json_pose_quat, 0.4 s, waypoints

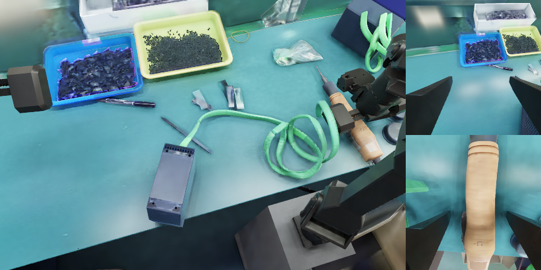R 192 -492 15, -3 3 -100, 8 -100 -3, 86. L 332 155 241, 57 -19 -80, -21 -97 8, 86. Camera -3 -66 683, 37 -11 -92, -28 -96 1
{"right": {"position": [0.192, -0.492, 0.015], "rotation": [0.015, -0.999, -0.038, 0.015], "gripper": 0.086}, "left": {"position": [0.332, 0.155, 0.241], "rotation": [0.072, 0.946, -0.086, 0.305], "gripper": 0.086}}

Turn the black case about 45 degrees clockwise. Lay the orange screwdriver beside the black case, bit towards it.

{"right": {"rotation": [0.015, -0.999, -0.039, 0.015]}, "left": {"position": [0.258, 0.034, 0.195], "rotation": [0.074, 0.962, -0.158, 0.211]}}
